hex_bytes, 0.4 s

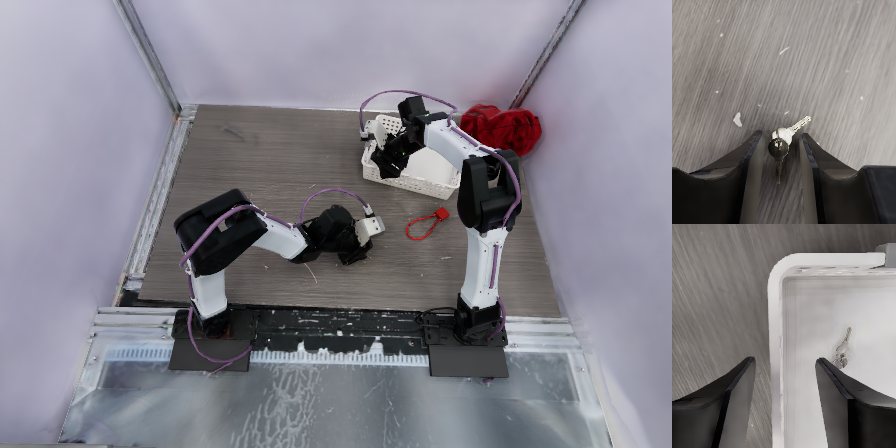R 159 829 637, -51 83 22, 29 -7 95, 47. L 92 890 401, 77 59 23, 29 -1 -96, 27. Camera 909, 2 88 48, 100 -2 0

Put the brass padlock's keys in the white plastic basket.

7FE7F98028048097EEA968018048077FA7FA7FAE77
